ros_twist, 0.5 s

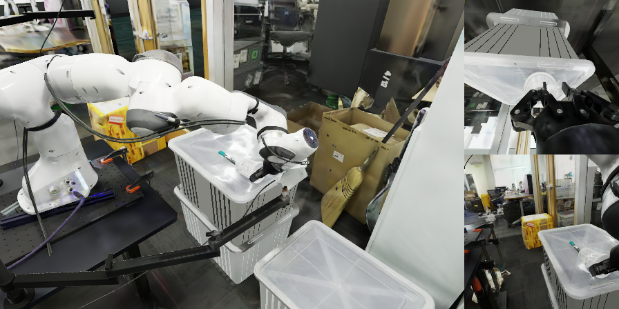R 573 -270 60, 0 61 -79, -100 -1 -1, 46. Camera -122 -879 792, 56 61 -56, 74 -67 1

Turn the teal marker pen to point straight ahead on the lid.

twist: {linear: {x: 0.050, y: 0.185, z: 0.142}, angular: {x: -0.54, y: 0.02, z: -0.05}}
gripper: {position: 0.046}
